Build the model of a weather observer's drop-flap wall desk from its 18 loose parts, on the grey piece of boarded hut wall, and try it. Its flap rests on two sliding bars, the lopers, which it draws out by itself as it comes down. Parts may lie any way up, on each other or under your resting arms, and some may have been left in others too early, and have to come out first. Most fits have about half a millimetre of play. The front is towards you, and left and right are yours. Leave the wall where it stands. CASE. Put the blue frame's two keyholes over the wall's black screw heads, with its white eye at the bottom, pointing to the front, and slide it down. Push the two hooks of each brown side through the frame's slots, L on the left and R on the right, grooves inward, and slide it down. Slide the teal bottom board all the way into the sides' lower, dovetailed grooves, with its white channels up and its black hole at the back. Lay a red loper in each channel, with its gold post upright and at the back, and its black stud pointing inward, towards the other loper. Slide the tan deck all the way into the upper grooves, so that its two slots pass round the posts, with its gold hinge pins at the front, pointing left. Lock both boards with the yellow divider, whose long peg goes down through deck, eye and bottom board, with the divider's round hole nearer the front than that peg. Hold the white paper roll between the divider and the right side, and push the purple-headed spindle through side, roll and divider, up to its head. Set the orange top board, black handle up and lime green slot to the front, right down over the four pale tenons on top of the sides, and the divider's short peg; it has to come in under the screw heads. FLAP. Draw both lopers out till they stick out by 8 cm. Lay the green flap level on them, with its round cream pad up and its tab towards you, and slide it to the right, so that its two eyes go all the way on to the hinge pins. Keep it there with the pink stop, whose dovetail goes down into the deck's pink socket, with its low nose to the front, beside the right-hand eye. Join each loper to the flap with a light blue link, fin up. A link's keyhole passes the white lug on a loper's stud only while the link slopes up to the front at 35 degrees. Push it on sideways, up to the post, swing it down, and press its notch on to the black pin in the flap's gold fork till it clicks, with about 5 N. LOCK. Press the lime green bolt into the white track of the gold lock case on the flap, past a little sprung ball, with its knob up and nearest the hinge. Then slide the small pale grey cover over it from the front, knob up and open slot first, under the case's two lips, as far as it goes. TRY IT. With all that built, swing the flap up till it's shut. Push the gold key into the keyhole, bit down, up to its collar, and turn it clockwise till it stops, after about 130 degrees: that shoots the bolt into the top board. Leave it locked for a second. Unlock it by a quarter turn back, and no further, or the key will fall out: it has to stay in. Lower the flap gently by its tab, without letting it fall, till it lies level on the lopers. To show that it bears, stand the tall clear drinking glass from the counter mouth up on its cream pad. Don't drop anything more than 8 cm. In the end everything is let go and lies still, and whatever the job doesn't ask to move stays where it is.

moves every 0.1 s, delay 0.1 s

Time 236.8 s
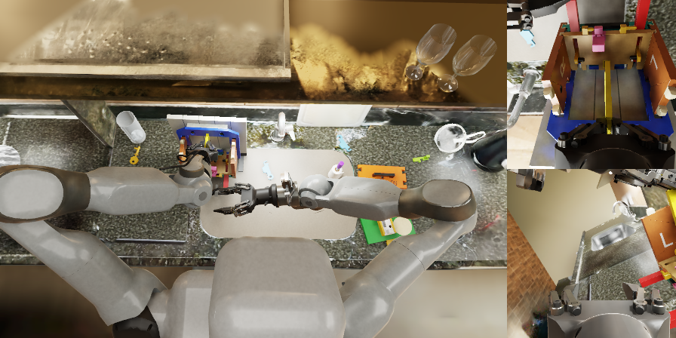C570 R472759318402519493502542591069e617690295 L466745364504571570400500506008e403633290

L499505499
L499504499
L499504498
L499505498
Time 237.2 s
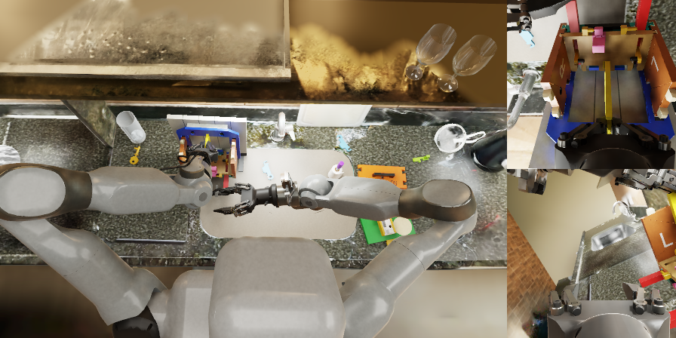C570 R472759318402519493502542591069e617690295 L466746364504571570400500506008e403633291

L499504498
L499505498
L499505499
L499506499
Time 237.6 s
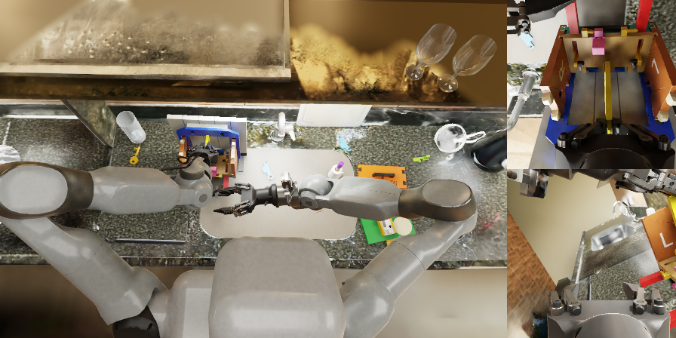C570 R472759318402519493502542591069e617690295 L466747364504571570400500506008e403634292

L499505499
L499505499
L499506499
L499506499
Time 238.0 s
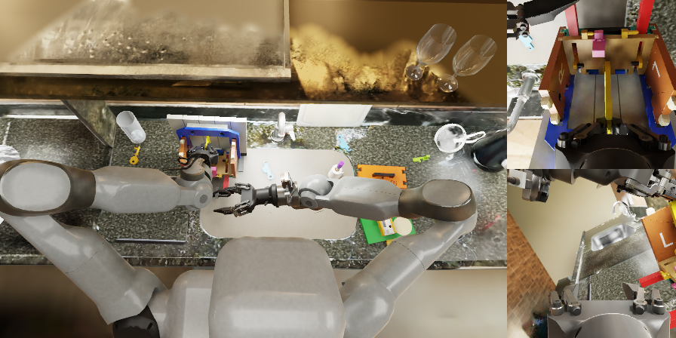C570 R472759318402519493502542591069e617690295 L466749364504571570400500506008e404634293

L499505499
L499506499
L499507499
L499507499
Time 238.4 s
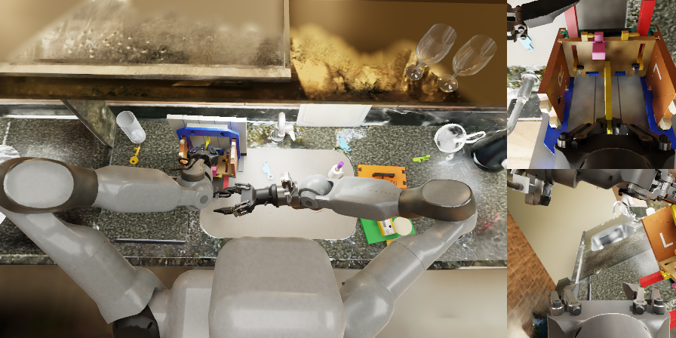C570 R472759318402519493502542591069e617690295 L466750364504571571400500506008e405635295

L499505499
L499505499
L499506499
L499507498
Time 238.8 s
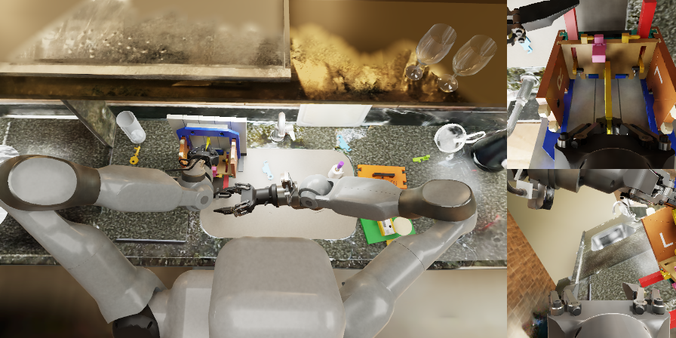C570 R472759318402519493502542591069e617690295 L466752364504571570400500506008e405636296

L499505498
L499505499e495506502
L499505499e494507503
L499505498
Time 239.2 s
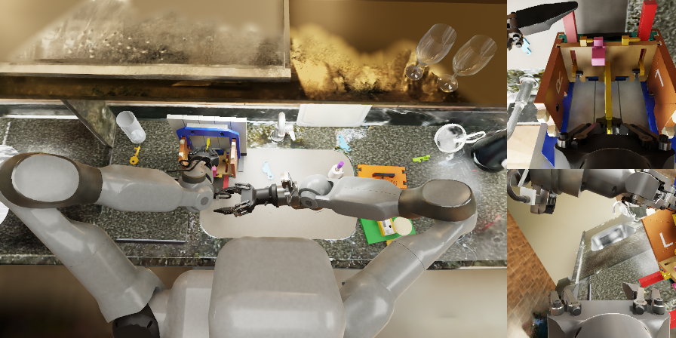C570 R472759318402519493502542591069e617690295 L466754364504571571400499506008e405637297

L499504498
L499504498
L499503499
L499502499
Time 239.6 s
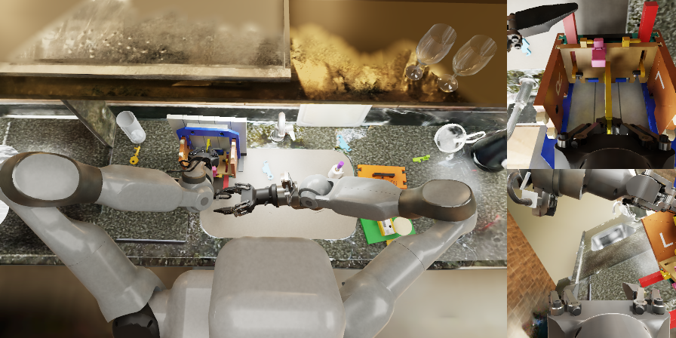C570 R472759318402519493502542591069e617690295 L466754364504571571400500506008e405638298

L500500500
hold
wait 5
L499500500500500500514
L499500500500500500509
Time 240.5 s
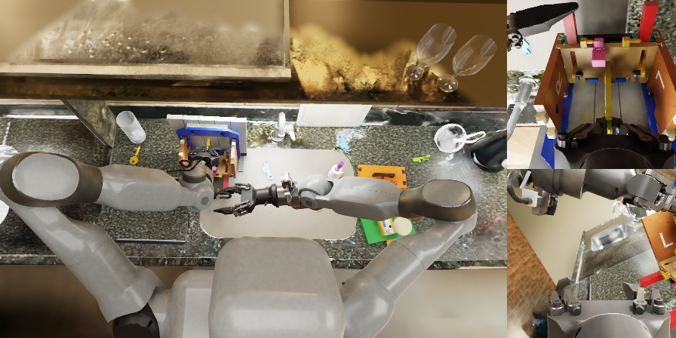C570 R472759318402519493502542591069e617690295 L466754364504571570400499506009e405638298

L500500500501500500507
hold
hold
hold
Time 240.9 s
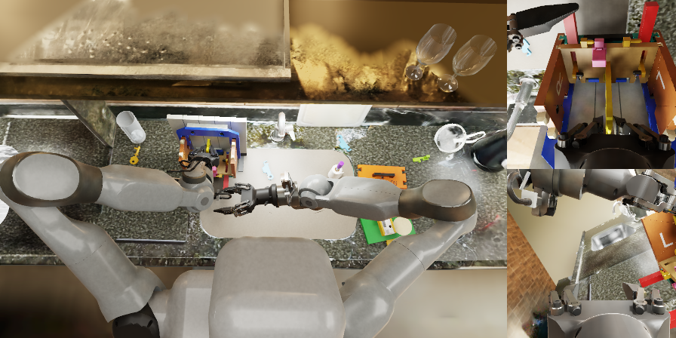C570 R472759318402519493502542591069e617690295 L467754364504571571400500506017e404638297

L499493496
L499486493
L500473487
L501463483
L502464489
